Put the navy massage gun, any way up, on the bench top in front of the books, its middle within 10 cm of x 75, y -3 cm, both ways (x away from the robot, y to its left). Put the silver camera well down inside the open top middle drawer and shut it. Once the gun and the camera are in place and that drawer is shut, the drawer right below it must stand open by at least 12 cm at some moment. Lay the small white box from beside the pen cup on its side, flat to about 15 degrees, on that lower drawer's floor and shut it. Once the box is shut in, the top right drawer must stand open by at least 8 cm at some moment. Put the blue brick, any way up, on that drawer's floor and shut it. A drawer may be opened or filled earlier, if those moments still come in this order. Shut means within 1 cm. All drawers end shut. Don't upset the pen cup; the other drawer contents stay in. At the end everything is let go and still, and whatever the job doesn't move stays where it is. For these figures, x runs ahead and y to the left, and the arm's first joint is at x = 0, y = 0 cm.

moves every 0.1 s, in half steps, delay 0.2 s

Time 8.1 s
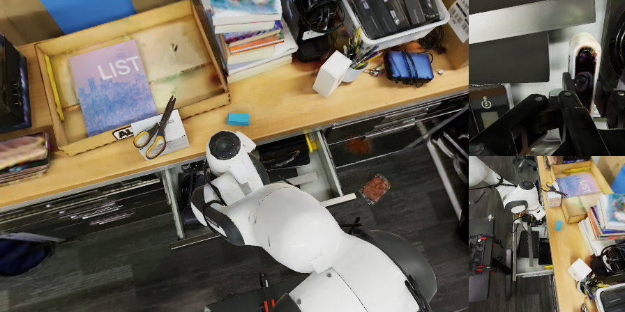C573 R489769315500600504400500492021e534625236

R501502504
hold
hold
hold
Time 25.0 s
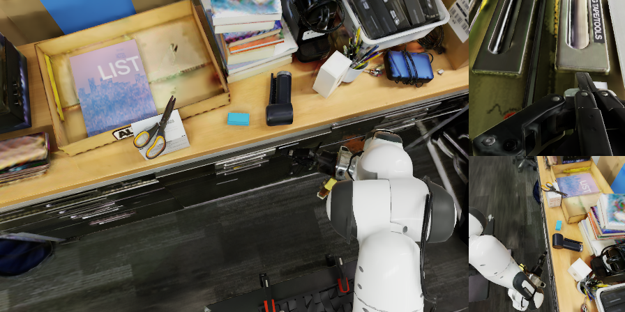C573 R532779339404509526491400499000e567668273

R491480529
R492480524
R492480520
R494480517
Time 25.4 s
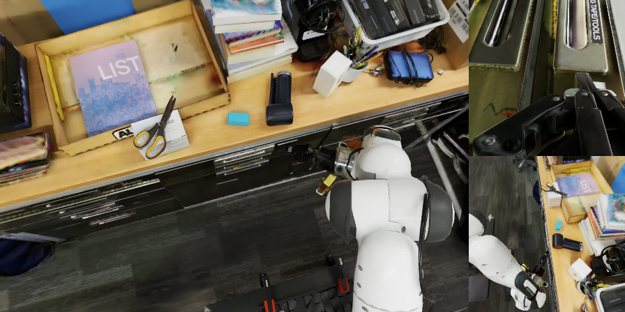C573 R532779341404509525491400499000e567669273

R494480519
R494480517
R494480517
R494480517
R497486491
R497490463
R479508448500496506514
R458524439501494508513
R431542444502490510525
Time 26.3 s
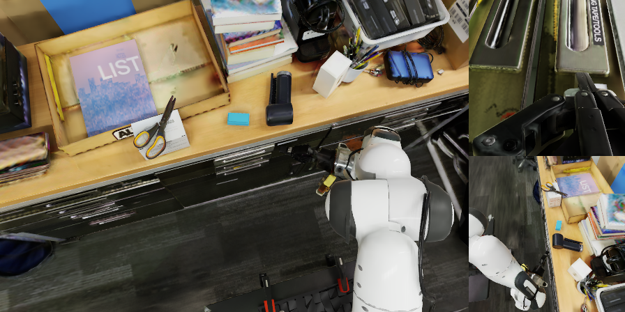C573 R532780339404509525491400500002e567670273

R413556453502488512517
R406562464504488511528
R406568475503488509522
R423554498504488505516
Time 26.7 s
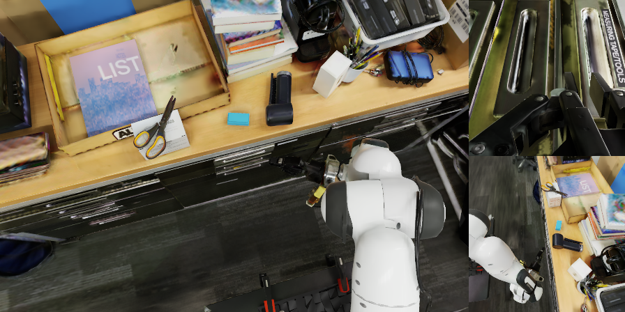C573 R521789331403504523496400502028e565676274

R438540518505490502507
R463520522506492500500
R480506520504494499500
R490500512504494499500
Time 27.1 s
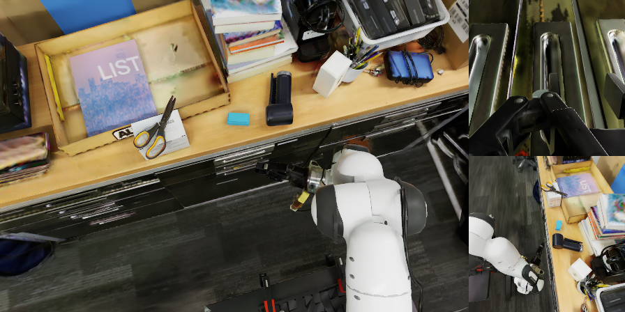C573 R511796330402500520500400501044e563684275

R495498508501494497500
R493496505
R495496504
R494498500
